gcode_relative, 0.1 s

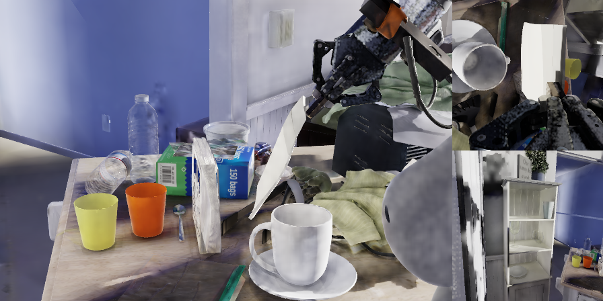R 286 -288 286, 58 27 -77, 71 28 64, 2. Camera -18 543 516, 45 -83 -32, -88 -47 0

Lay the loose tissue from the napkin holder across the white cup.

G91 G1 X-0.5 Y0.1 Z-1.0 A0.0 B-0.1 C-0.1 S0.0
